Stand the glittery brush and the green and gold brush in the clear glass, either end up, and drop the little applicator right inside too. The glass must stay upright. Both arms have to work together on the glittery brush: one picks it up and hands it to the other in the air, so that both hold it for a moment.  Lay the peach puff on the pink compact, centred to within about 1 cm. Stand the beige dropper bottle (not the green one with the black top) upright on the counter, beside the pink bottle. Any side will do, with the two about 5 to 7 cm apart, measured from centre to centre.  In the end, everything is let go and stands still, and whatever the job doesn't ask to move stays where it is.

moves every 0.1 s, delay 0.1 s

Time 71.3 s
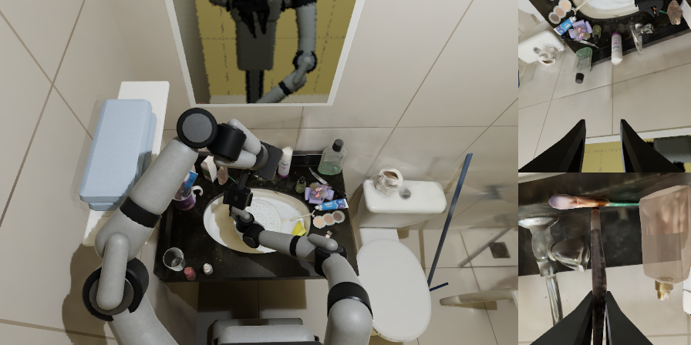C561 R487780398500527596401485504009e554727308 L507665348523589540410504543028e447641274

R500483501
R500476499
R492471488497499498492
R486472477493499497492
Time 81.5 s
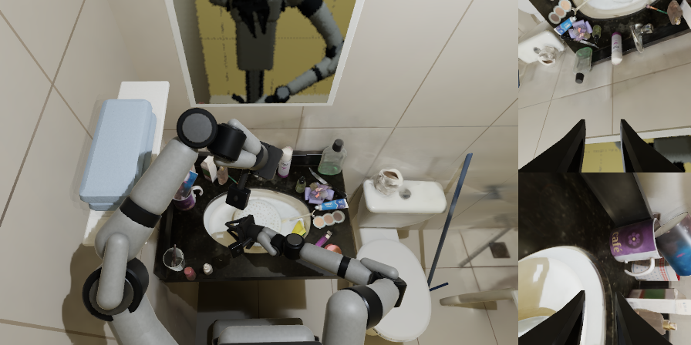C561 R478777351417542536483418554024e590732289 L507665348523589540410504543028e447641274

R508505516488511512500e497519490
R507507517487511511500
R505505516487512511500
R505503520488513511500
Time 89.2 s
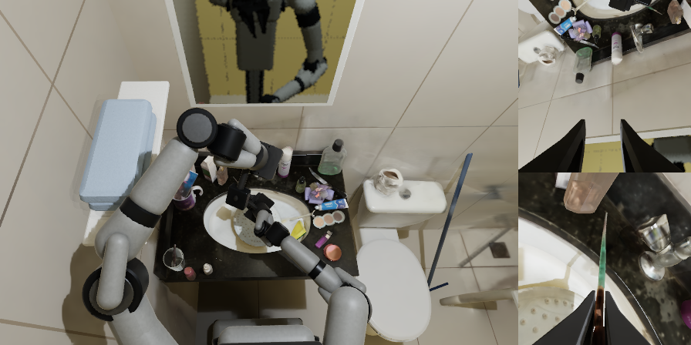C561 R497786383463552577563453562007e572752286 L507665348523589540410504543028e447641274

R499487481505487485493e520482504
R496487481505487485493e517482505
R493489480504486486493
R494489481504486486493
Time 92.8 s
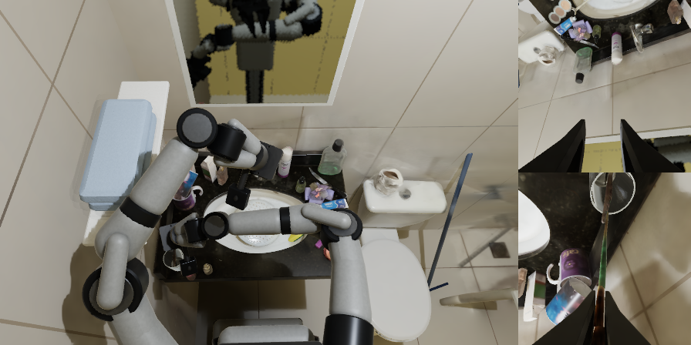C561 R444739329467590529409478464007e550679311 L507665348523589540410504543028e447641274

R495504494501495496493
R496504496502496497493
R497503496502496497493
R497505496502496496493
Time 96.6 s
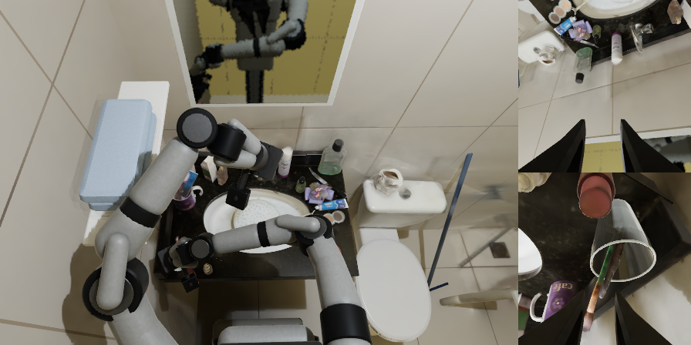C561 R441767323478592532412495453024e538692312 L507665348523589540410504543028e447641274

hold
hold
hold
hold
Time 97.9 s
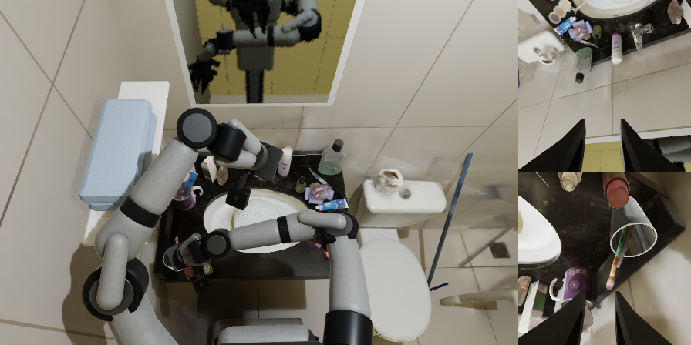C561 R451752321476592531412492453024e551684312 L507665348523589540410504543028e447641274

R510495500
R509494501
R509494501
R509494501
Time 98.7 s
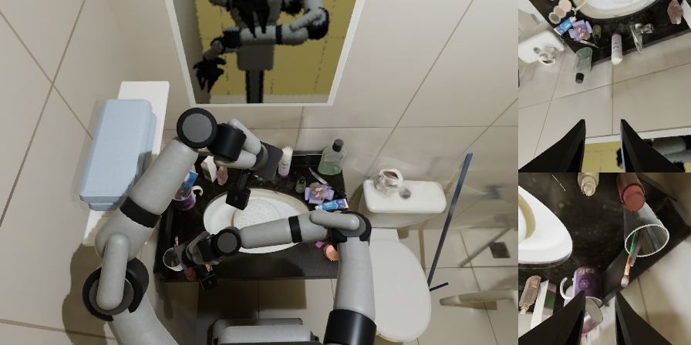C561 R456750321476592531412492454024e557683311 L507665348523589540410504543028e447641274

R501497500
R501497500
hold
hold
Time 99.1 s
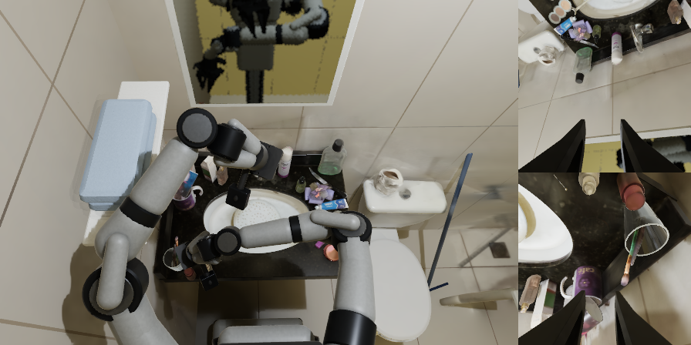C561 R457749321476592531412493453024e557683311 L507665348523589540410504543028e447641274

hold
hold
hold
hold
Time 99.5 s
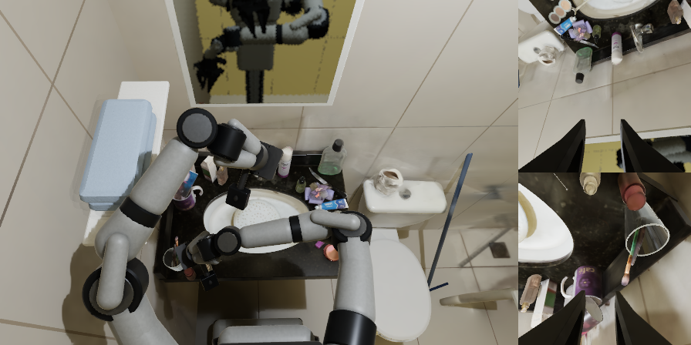C561 R457749321476592532412493453024e557683311 L507665348523589540410504543028e447641274

hold
hold
hold
hold
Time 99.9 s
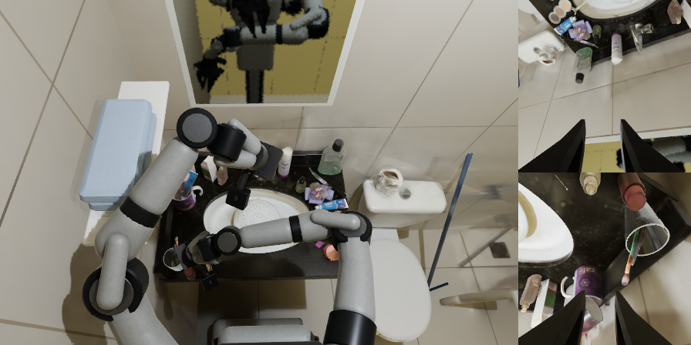C561 R457749321476592531412493453024e557683311 L507665348523589540410504543028e447641274

hold
hold
hold
hold
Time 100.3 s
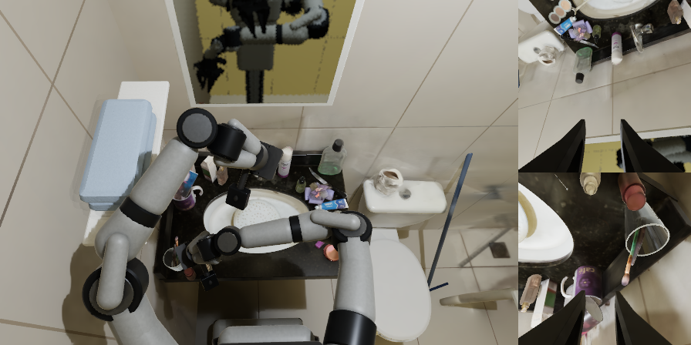C561 R457749321476592532412493453024e557682311 L507665348523589540410504543028e447641274

done
